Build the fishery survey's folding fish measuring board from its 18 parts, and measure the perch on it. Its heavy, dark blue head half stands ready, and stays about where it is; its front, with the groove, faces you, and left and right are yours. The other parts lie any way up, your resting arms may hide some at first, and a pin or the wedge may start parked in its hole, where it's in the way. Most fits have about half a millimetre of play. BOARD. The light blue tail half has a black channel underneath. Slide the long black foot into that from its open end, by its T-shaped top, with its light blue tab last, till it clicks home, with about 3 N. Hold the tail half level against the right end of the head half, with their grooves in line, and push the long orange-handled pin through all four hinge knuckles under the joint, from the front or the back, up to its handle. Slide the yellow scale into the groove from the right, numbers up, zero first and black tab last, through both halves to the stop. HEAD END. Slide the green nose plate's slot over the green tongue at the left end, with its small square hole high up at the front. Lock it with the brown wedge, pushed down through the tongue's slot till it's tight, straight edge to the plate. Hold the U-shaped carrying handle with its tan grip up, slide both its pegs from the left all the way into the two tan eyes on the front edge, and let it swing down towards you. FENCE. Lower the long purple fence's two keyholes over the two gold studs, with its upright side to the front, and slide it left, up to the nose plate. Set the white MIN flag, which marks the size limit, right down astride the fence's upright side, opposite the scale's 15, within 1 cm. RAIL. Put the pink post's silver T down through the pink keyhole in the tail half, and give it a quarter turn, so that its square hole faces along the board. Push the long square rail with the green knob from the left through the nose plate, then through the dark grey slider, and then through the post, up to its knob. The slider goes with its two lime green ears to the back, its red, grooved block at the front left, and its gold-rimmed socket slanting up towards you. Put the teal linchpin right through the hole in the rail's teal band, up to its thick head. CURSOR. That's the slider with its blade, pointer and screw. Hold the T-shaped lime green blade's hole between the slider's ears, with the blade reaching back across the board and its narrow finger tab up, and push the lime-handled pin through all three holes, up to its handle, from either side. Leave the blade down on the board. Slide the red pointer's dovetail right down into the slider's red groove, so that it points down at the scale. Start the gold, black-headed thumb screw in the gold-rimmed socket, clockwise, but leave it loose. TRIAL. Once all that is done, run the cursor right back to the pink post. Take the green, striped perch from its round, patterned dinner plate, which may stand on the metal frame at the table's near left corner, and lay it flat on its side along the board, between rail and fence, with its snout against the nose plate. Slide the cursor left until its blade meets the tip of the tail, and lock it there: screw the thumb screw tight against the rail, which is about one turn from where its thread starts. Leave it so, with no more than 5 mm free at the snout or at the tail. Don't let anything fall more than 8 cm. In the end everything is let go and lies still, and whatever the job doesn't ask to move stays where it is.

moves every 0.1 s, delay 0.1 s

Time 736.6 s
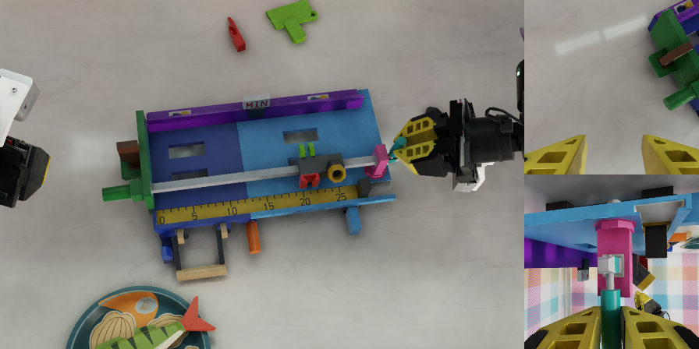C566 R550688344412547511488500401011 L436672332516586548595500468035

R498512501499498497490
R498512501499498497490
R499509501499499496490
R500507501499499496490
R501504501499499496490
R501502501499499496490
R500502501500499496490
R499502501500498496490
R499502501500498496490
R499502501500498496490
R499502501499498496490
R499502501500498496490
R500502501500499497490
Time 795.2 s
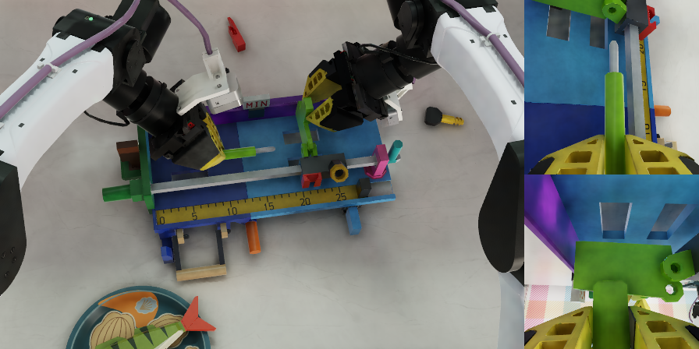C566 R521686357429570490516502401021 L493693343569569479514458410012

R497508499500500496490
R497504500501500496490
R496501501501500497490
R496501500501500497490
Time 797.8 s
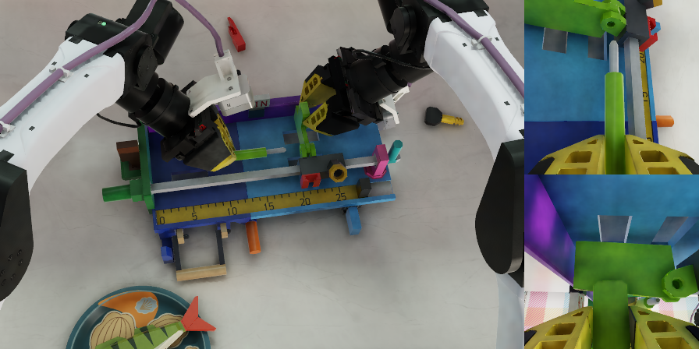C566 R521689357431572490516502401022 L497694343570568479513459409012

L512504500
L511501501
L509500502
L506501501
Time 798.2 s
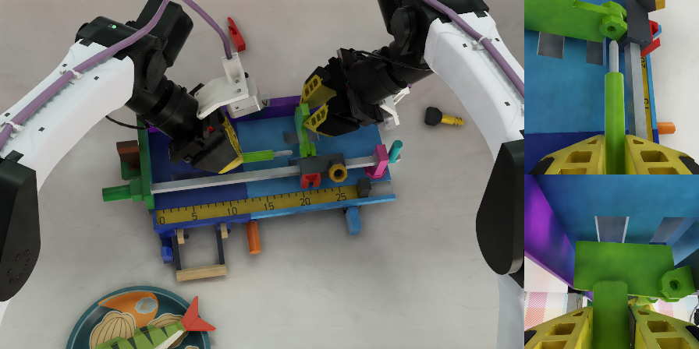C566 R521689356431572490516502401022 L499695343570568479513459410012

L504502500
L504503500
L504503500
L504503500
L503503499
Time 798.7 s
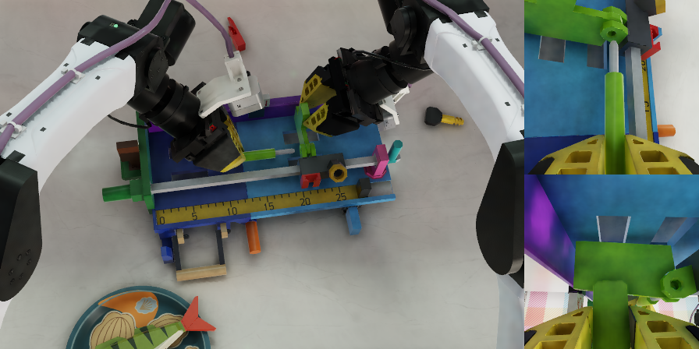C566 R521689356431572490516502401022 L500695344570568479513459410012

L502501500
hold
hold
hold
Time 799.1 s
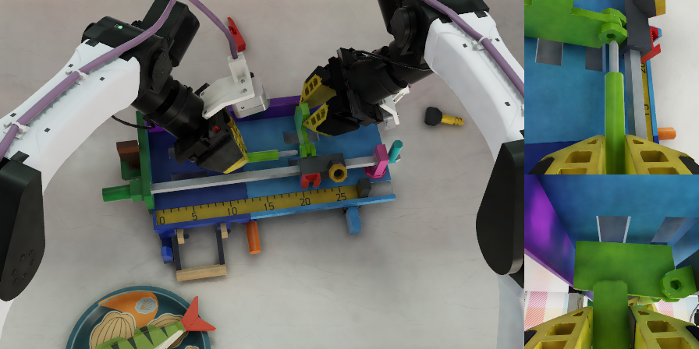C566 R521689356431572490516502401022 L501695343570568478512459410012

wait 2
R500501500 L500502502
R500502499 L501503503501499501490
L501503503
L501502502
hold
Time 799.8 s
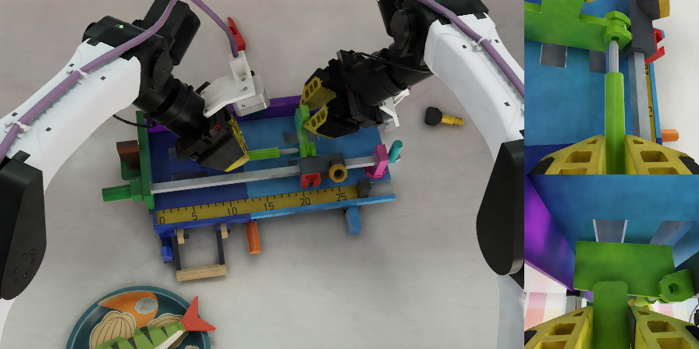C566 R521690356431572490516501401022 L501695344570568479513459410012

hold
hold
hold
hold
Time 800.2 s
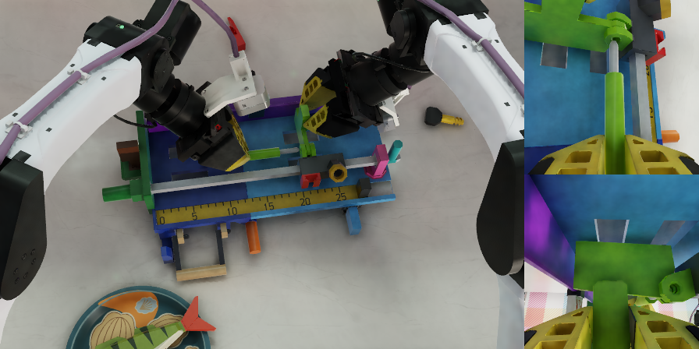C566 R521690356431572490516502401022 L501695344570569479513459410012

hold
hold
hold
hold
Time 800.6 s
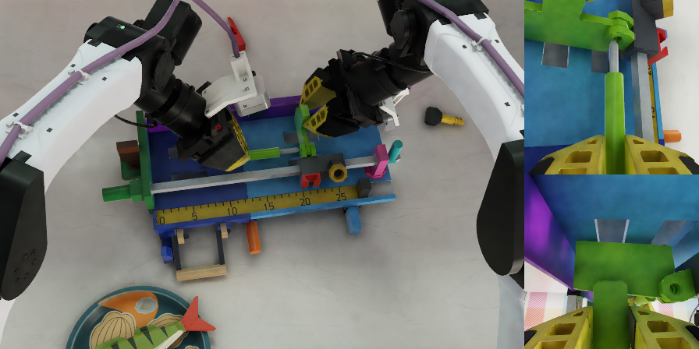C566 R521690356431572490516502401022 L501695344569569480514460409012

L501500499
L503500498
L502500498
L502499499
L500500499
hold
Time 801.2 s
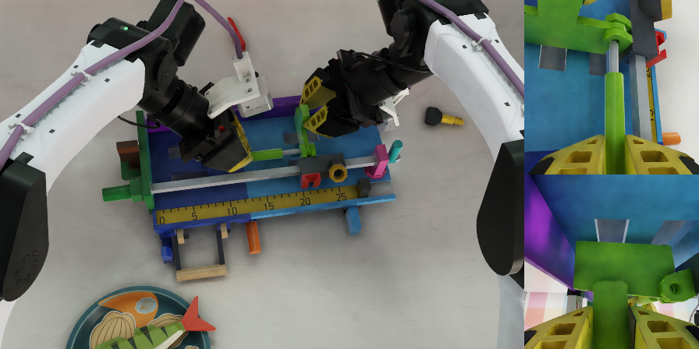C566 R521690356431572490516502401022 L502695344569569480513460409012

hold
L501499500
L502499500
L504499500
L506499501
L507498502
L507499502
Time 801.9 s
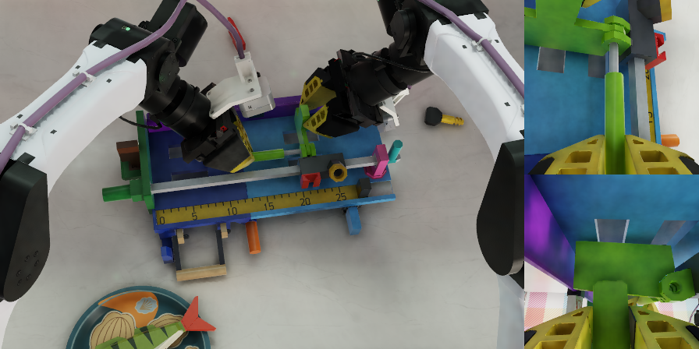C566 R521690356431572490516502401022 L503695344569569479514459410012

L507499501
L506499501
L504499501
L503499501
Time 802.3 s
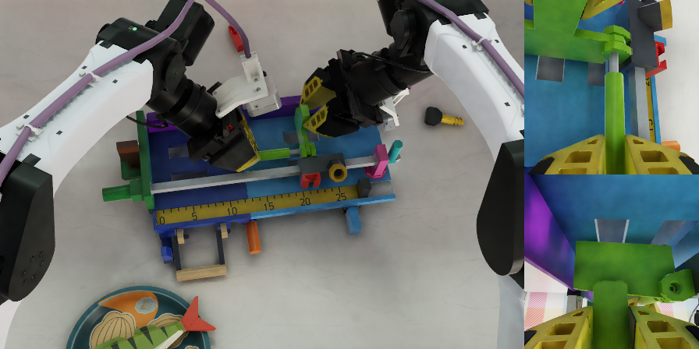C566 R521690356431572490516502401022 L505695344569569479514459410012

L502499501
hold
hold
hold
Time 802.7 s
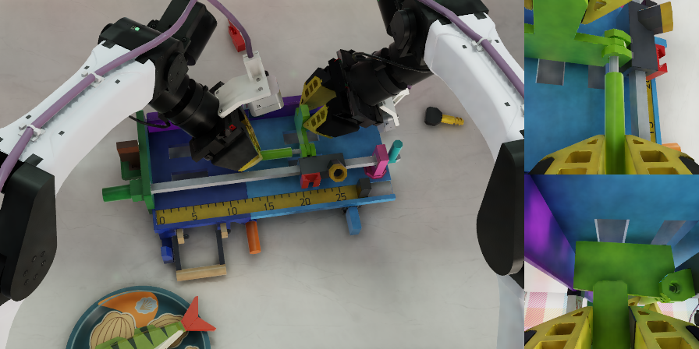C566 R521690356431572490516502401022 L506695344569569480513460410012

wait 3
L501499500
L502500500
L504499501
L504500501
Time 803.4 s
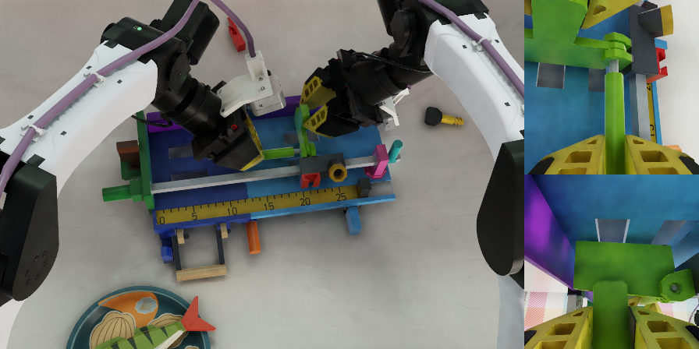C566 R521690356431572491516502401022 L506695345569569480513460409012

L504500501
L504499500
L504499500
L504500500
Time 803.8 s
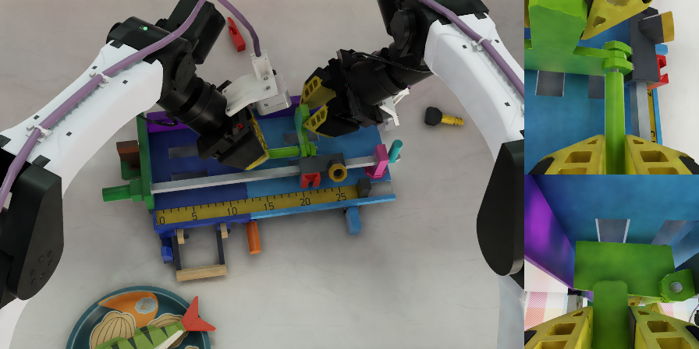C566 R521690356431572491516502401022 L508695345569569480513460409012

L503500500
hold
hold
hold
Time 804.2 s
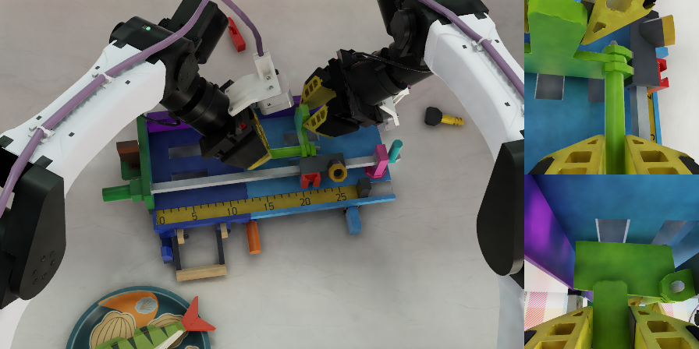C566 R521690356431572491516502401022 L508695345569569480514460409012

R500500500500500500514 L501500500500500499514
R500500500500500500513 L501500500500500499510
R500500500500500500511 L501500500500500499508
hold
hold
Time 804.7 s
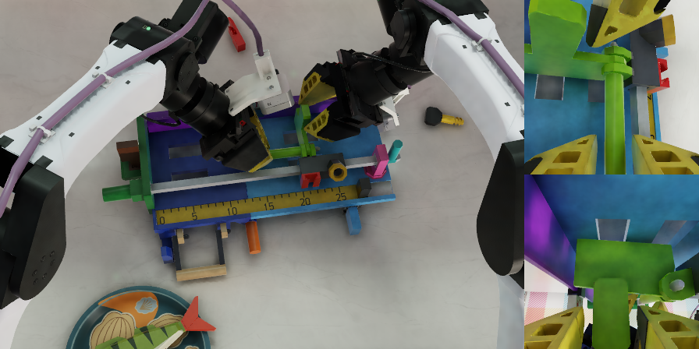C566 R521690356431572491516502401033 L509695345569569480514460410022

hold
hold
hold
hold
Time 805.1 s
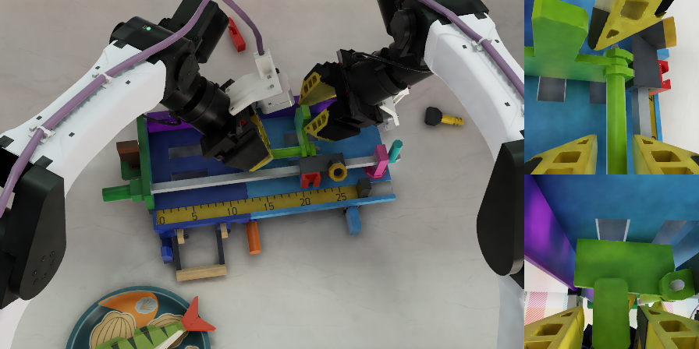C566 R521690356431572491516502401033 L509695345570569480514460409022

hold
R505493501 L495494501
R510486502 L490487504
R516477502 L485478506
R520470502 L482469506
R524469500 L476467505
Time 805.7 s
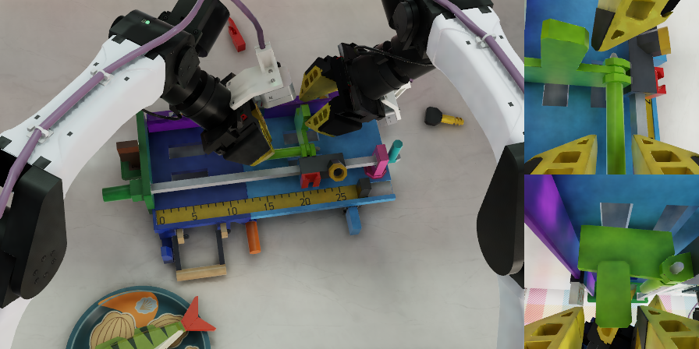C566 R521685357431572491517504402033 L509691347570569481513462409022

R527470499497501499500 L473468504497500501500
R519477497502496497500 L480476495502498506500
R511486495507491495500 L487482486507496511500
R505496495511488493500 L491487476513492513500
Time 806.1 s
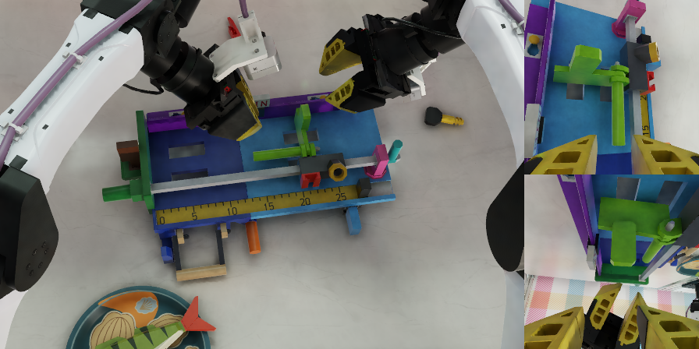C566 R526674359431572495518510402033 L504684350570570483515463408022

R506498499515486491500 L496477475522489511500
R503496504519485490500 L501470476529486505500
R500493507521484490500 L504471484533483501500
R499494510522484490500 L504481488532479497500
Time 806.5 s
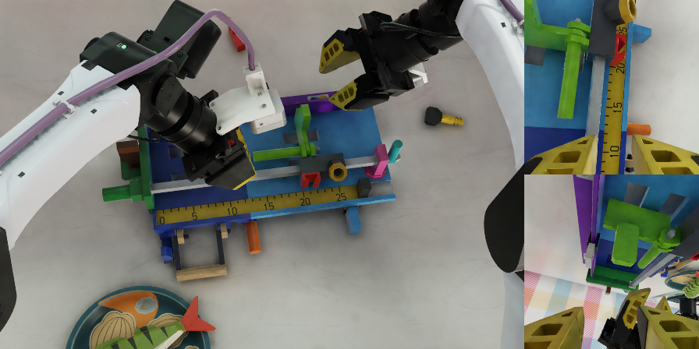C566 R526673359435576496530521407033 L502686334560580494525474407022

R499496512523484490500 L505487492531477494500
R498499516523484489500 L505490494530475490500
R497501520525484489500 L506486497530474486500
R495502525526484489500 L507481502529473481500
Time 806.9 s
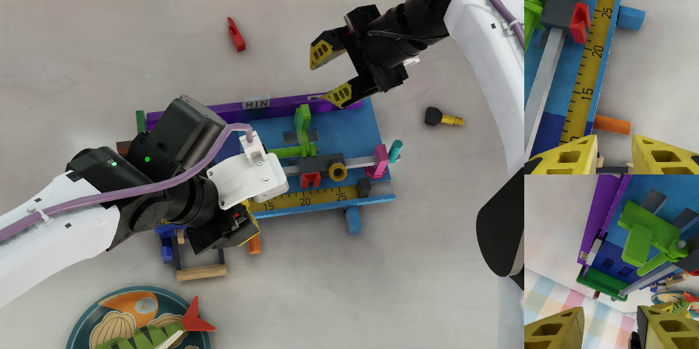C566 R524671359440580499546534418033 L502692321557580518538493408022

R495507527526484489500 L508477506528472477500
R494509530526484489500 L508474511526472474500
R494512533527485489500 L507473513524473471500
R492515536527485488500 L506470518522474469500
